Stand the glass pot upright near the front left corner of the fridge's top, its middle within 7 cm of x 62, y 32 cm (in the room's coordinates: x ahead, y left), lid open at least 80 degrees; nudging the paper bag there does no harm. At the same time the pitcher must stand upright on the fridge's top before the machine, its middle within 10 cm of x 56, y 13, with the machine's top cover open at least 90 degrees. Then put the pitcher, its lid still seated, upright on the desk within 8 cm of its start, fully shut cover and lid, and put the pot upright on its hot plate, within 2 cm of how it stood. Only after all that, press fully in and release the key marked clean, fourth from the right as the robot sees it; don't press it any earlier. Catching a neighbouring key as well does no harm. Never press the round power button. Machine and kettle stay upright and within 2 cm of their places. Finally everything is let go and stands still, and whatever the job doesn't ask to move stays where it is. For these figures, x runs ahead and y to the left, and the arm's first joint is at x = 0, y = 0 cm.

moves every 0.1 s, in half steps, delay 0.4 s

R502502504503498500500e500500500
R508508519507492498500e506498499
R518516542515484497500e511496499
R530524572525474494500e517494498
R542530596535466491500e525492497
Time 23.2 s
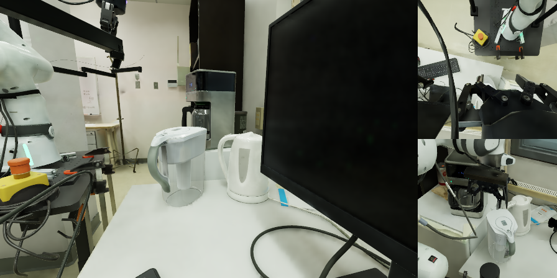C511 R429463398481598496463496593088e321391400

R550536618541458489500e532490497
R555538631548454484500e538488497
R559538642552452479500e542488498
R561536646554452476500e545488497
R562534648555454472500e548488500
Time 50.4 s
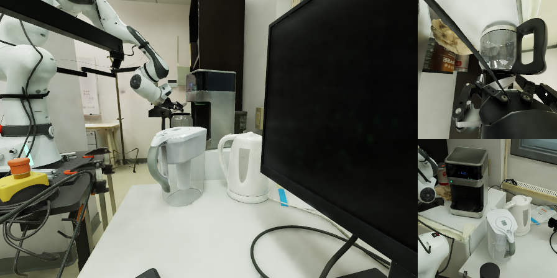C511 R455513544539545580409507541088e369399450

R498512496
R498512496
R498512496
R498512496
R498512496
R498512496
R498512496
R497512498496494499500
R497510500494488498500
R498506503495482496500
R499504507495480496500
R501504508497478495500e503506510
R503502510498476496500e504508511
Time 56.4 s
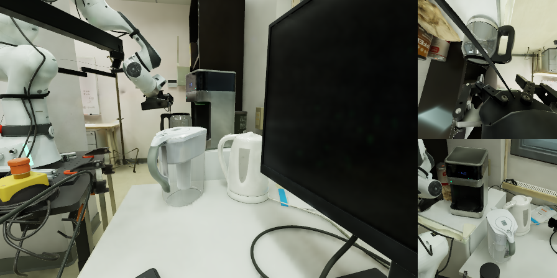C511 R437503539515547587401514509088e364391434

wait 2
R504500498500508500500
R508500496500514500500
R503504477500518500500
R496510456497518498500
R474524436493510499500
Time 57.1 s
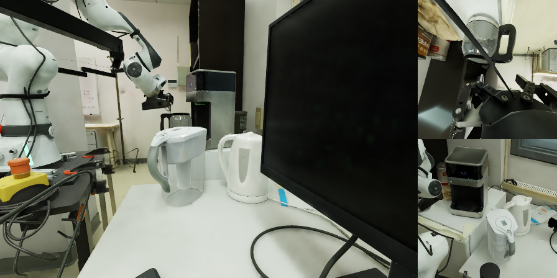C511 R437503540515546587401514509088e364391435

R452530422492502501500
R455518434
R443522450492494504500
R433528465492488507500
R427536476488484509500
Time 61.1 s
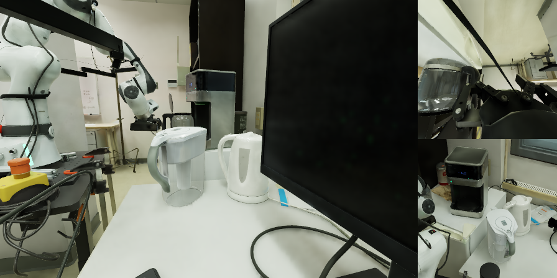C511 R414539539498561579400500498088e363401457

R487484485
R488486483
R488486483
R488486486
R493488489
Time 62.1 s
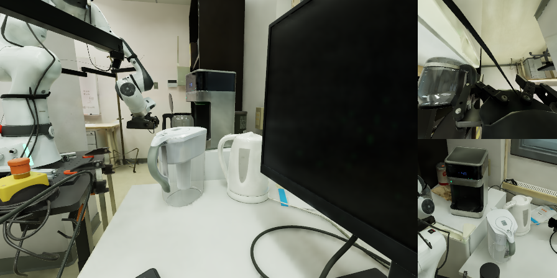C511 R411536536498561579400500497088e361398452

R503504502
R503504502
R503504502
R503504502
R503504502
R503504502
R511492493
R518478484
R532454469500496500500
R539430460
R547398446505498504500
R548376436506498505500
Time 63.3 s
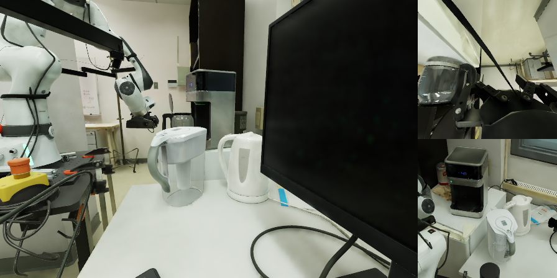C511 R412536535498562578400500497088e361397451

R544358430505498506500
R538350428505498506500
R530354432500494503500
R523364434496490499500
R516388437487482495500
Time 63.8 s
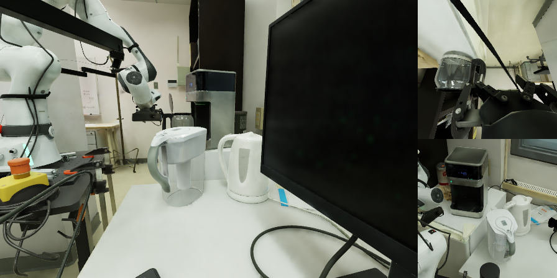C511 R423523526495564576400503491088e363392438

R512408439479476488500
R510432439471470482500
R510450442463466476500
R509458446460464474500
R509462449457462471500
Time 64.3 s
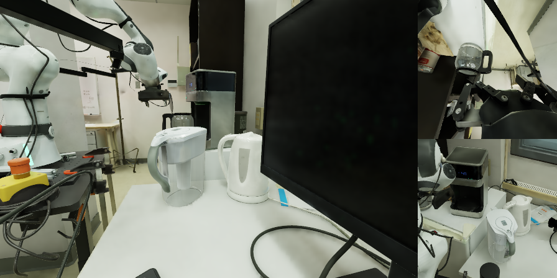C511 R432501514491571570403508479088e362387414

R512464449455462470500
R515466445456464468500
R519466444456466466500
R520466442456468463500
R524468440457468461500
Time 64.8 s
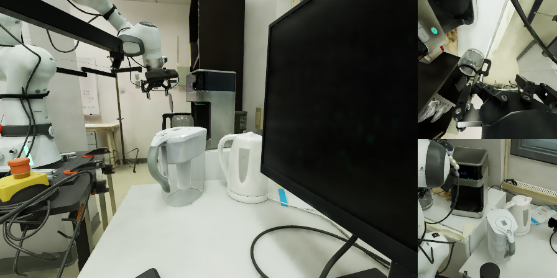C511 R437492504495588546415520451088e358386404

R524468440456470458500
R531472441458470457500
R533474442457472454500
R537480443460474451500
R540484445461474449500
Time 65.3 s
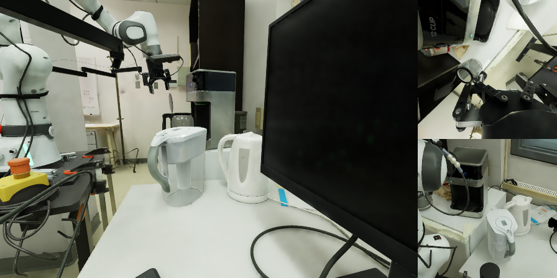C511 R443487496512596524436525428088e354386402

R543486448466474446500
R544488450470474444500
R544490450474472442500
R544490450476472440500
R544488450478472440500
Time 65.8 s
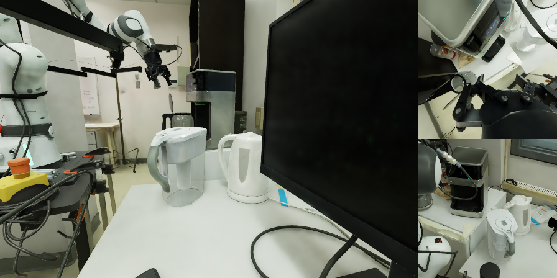C511 R453481487545589503466520408088e348386402

R539488454483474444500
R526492464489482459500
R527490465492480458500
R529486469493480457500
R525488474497484465500
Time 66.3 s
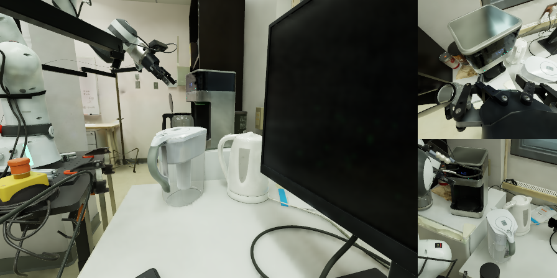C511 R464478480577564502495510401088e344386404

R527490473500484464500
R532488472500482462500
R527490475501488470500
R516496482504496482500
R508498493506502492500
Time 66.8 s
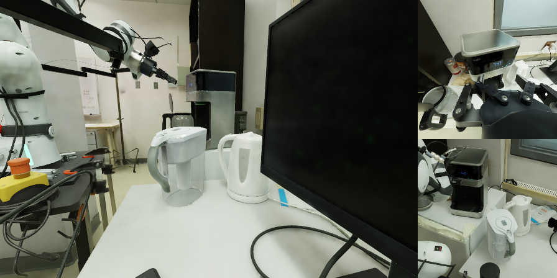C511 R469476476590543512513502401088e343386405

R504498498508504496500
R504498498507504498500
R504498498507504498500
R502500497505504497500
hold
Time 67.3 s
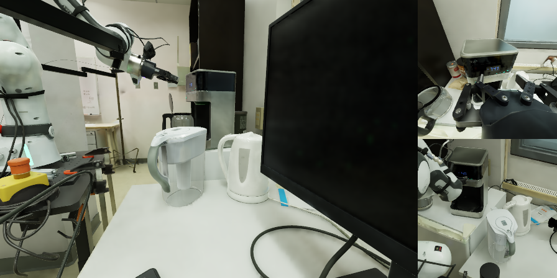C511 R472475473593532518520497402088e343386404

hold
hold
hold
hold
hold
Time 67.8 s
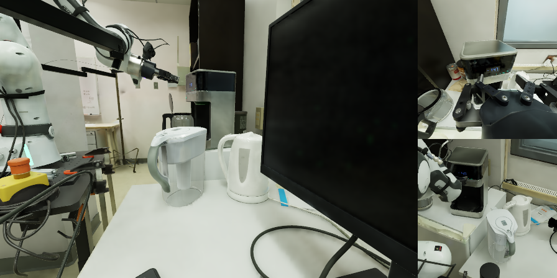C511 R472475473594530517518500402088e344386404

R510496503501500496460
R518494506502500491460
R529492512503500487460
R536492516504500482460
R540492521504500482460
R543492523502500484460
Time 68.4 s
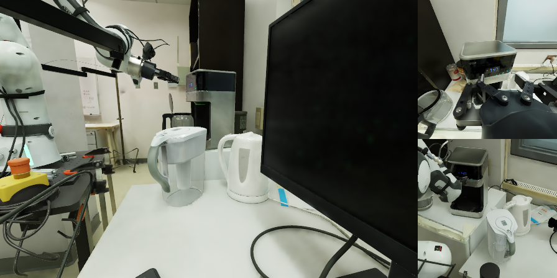C511 R473474473594528517518500402075e344386405

R541494522503500490460
R540494521501500493462
R536494518500500497471
R535494517500500500480
R529492515500500500490
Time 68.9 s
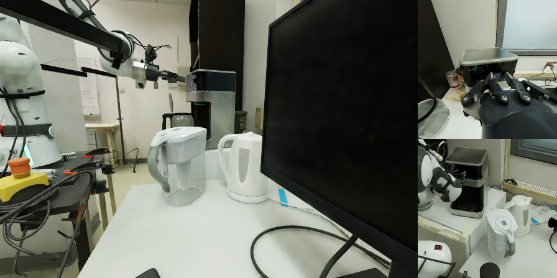C511 R479472475597517517517500402029e349386408

R525492514
R517490511
R514484508
R514480508
R514474508
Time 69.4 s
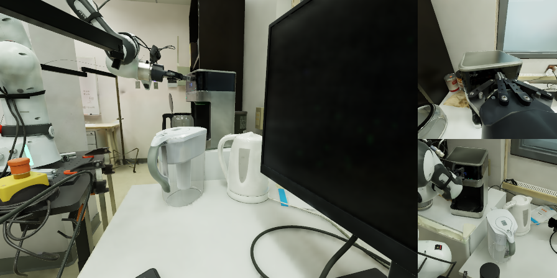C511 R483471477597515517517500401000e352386410

R514468508
R514462508
R514458508
R512454507
R511452506
R511450506
R511446506
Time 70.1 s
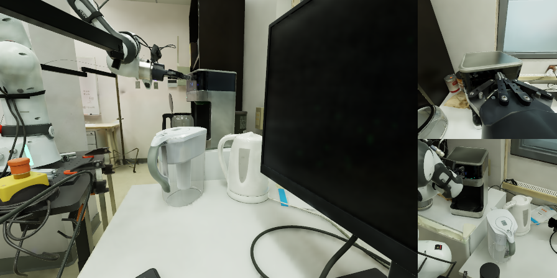C511 R484469478597515517517501402000e352386410

R513442505
R521430509
R527420514496500505500
R541406519497500508500
R547400524495500509500
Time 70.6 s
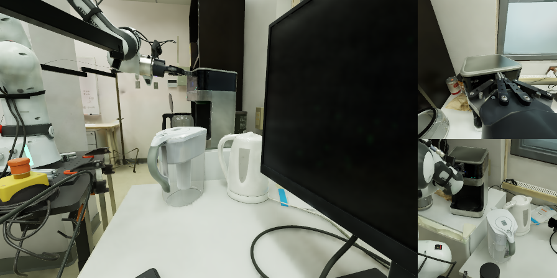C511 R485464478597515518518501402000e351386409

R564400532495500513500
R580402540493498515500
R600410550494498518500
R617420558492496519500
R619442562492496519500
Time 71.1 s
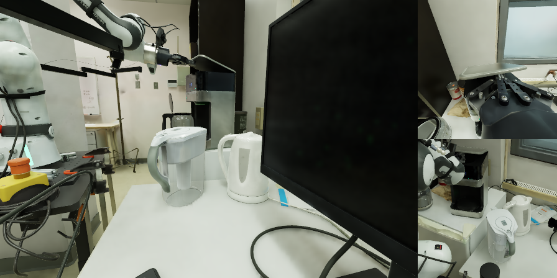C511 R491450481597517517517502401000e351386409

R618458564492494517500
R604472558495494513500
R595480557494492511500
R585482551495492509500
R577482545497492508500
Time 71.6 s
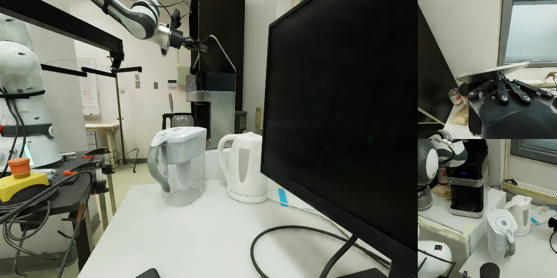C511 R505436487595526515515502401000e359386413

R562482538498492506500
R553484533499492504500
R546486529499492502500
R539486525499492502500
R534488521500492500500
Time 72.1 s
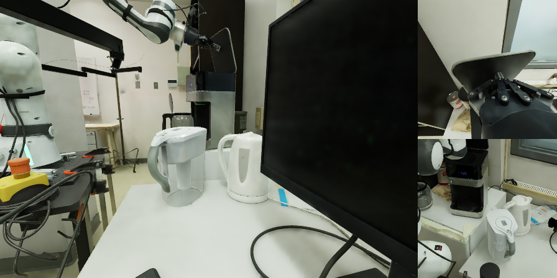C511 R518434494593533514514500401000e370389422

R531488522500492500500
R530488521500494500500
R531488519502494501500
R529488518502494501500
R523488516500494500500
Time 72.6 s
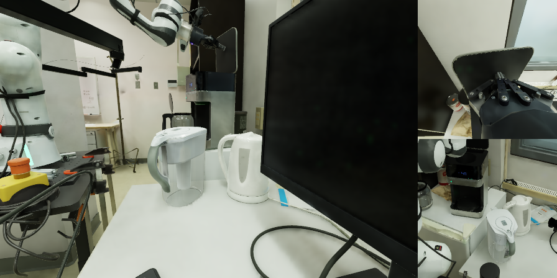C511 R525433497593534514515500401000e376392426

R517488514500492500500
R514488511500492500500
R513488510500492500500
R511488509502494501500
R511488509502494501500
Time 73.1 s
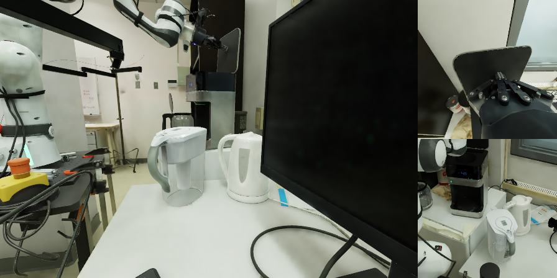C511 R527433499593534514515500401000e378393427

R509490507
R505494506
R502498507
R499502504
R498502503
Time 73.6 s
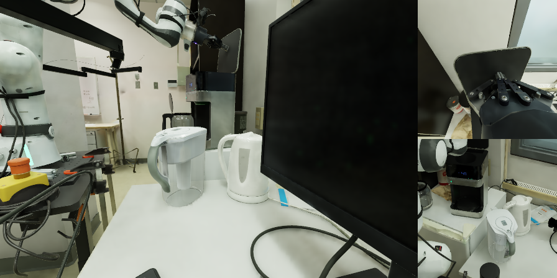C511 R529432499593534516517500401000e379393428

hold
hold
hold
hold
R477502487500506500540
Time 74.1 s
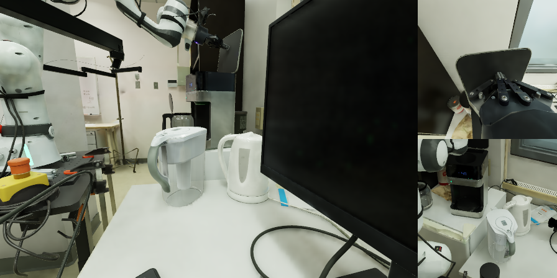C511 R529432500592534517518500402000e380394428

R456504478499512502540
R421508461499524502537
R388510445500532503528
R349514430500542503519
R322518412502548501511
R312532394503552502500
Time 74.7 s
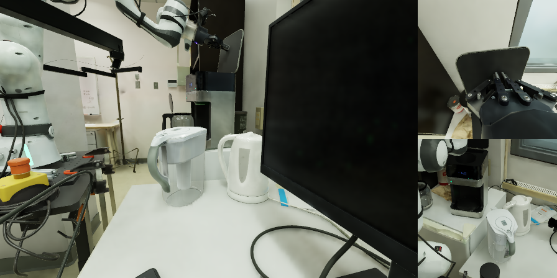C511 R528433499593535515516500401016e378393427

R310546382503554502500
R324568371503556502500
R339584364505558504500
R359602362506558502500
R376614360504558501500
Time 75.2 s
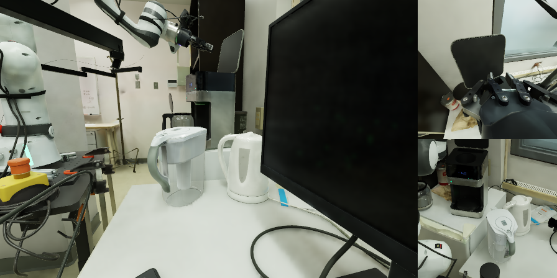C511 R503437488592537487487499401040e362387419

R389622360506558499500
R397626362504558498500
R407622366505552497500
R416620371504548495500
R429616376504540495500
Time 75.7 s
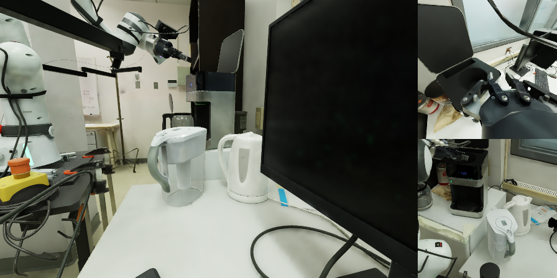C511 R481454468582541459456498410040e352386412

R439616376502534494500
R453614375502526494500
R460612375501522493500
R468610379501516493500
R474612383502510491500
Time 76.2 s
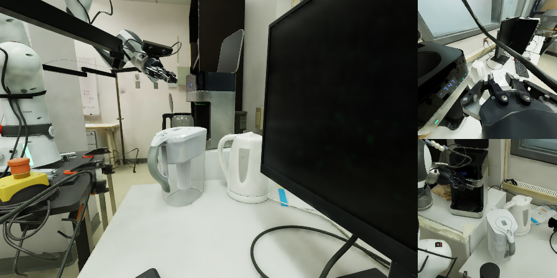C511 R465481444564544437431498428040e353386414

R477614386503508492500
R478614389503506492500
R479608397502506494500
R479602403502506494500
R482594412502506494500
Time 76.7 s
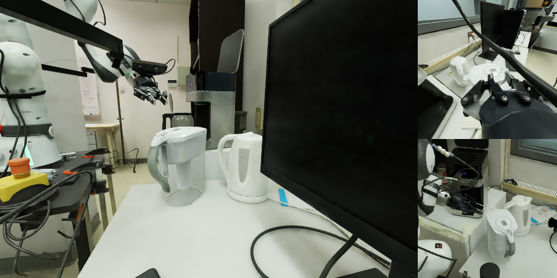C511 R459501424556543430423497437040e358386416

R484588419502504494500
R492560445503502492500
R497534468503500492500
R503510487503500492500
R506498495503498492500
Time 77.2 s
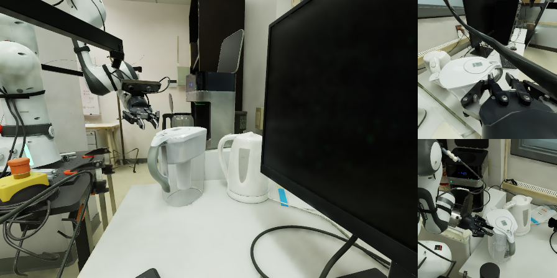C511 R454521406553543427420497440040e368389421

R510492497503498492500
R510492497503498492500
R507494498502498494500
R504494498
R500496500
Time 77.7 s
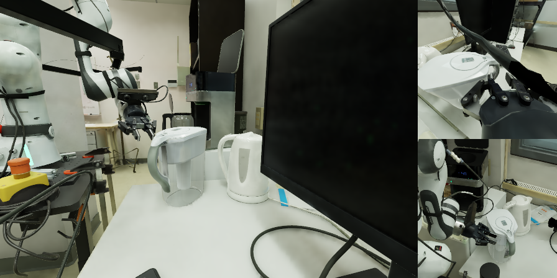C511 R453527401552543426419497442040e374391424

R498496503
R496496505
R496496505
R496496502
R496498502
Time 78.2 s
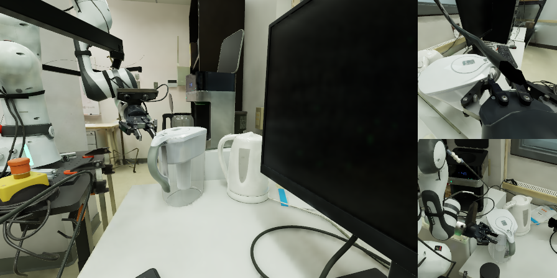C511 R454527400553542427419500441040e374391424

hold
hold
R498500496
R498500496
hold
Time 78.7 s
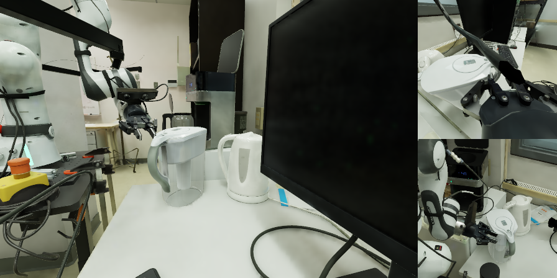C511 R454526401554542427420500441040e374391424

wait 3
R501508488500494500500
R503516480500488500500
R504532465500478500500
R506548454502470501500
R506560444503466502500
R507564439502468504500
R506554454502478504500
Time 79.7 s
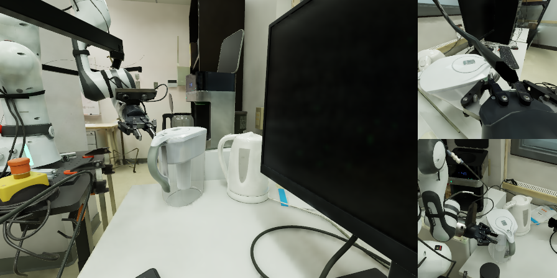C511 R454527399558541430423500436040e375391423

R512548461502484504500
R521542470502486504500
R523536474502488504500
R527530473502494504500
R528526477
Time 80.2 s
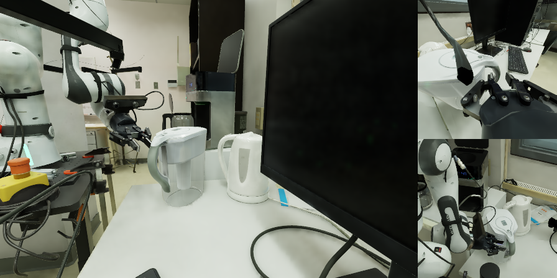C511 R455534389571541442437500423040e379392421

R530522478
R528522481
R526522483
R525522481
R525520481
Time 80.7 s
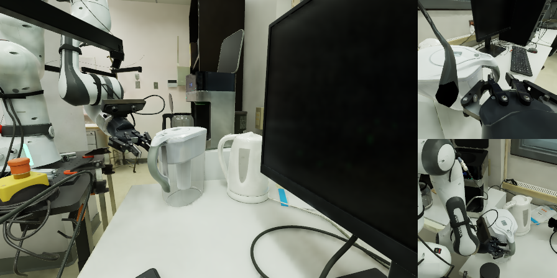C511 R458537386574541446441500419040e383394422

R524520483
R518520486
R514520488
R512520491
R509518492
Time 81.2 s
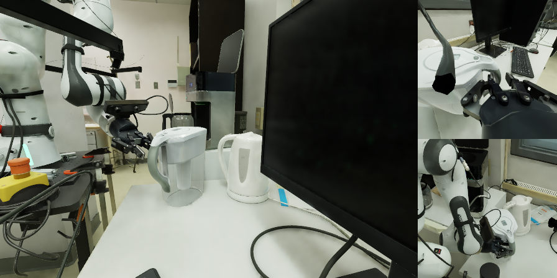C511 R461537384574541446441500419040e385395422

R509518492
R509518492
R508516493
R506512495
R503508500
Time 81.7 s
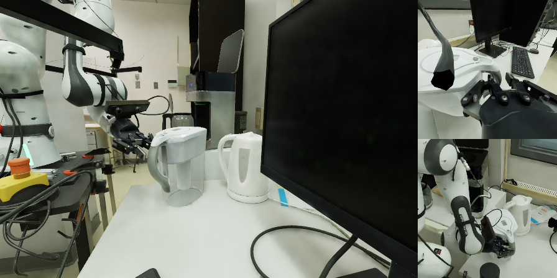C511 R462537383573541446441500419040e386396422

hold
hold
R499498504
R499496504
R500496503
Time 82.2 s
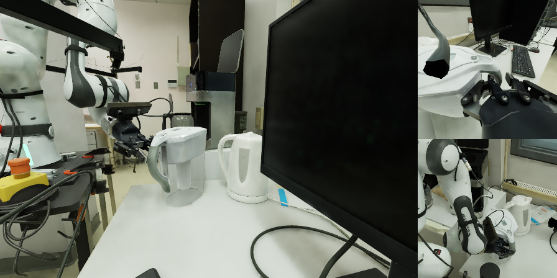C511 R463540382573543446441500420040e388397422

R499496502
R499496502
R500496500
R500496500
R500494500
R500494500498500499460
R500494500498500499460
R500496500498500499463
R497496495498500499473
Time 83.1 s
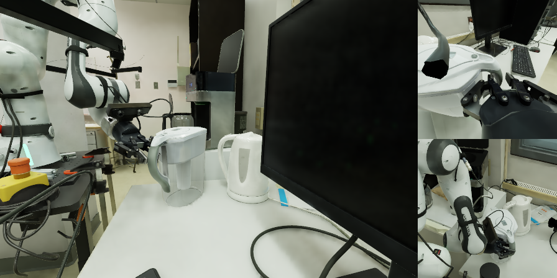C511 R463540383573543446441500419040e389397423

R497496495498500499473
R497496495498500499473
R497496495
R497496495
R497496495
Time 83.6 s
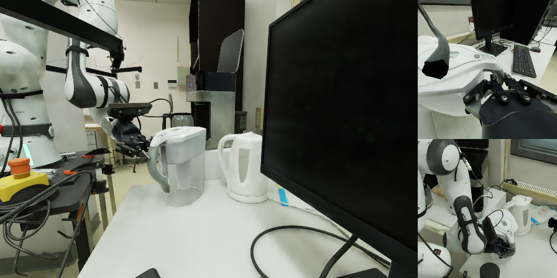C511 R463540383573543447441500419027e388397423

R498496496
R500486497
R503476500
R499452507501504498490
R498430516501510498490
R489400530502520497490
R487376546505530494490
R479356562506536492490
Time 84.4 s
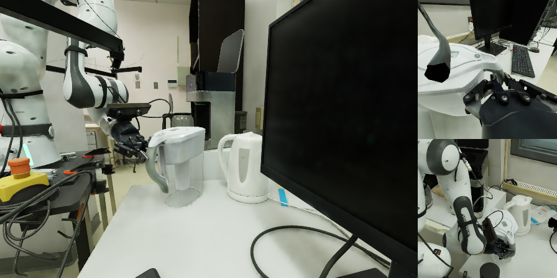C511 R462540382572543446441498419027e386396421

R473348573507540491490
R464346579507540491490
R458348576505540491490
R448362583505532491490
R443372590503528492490
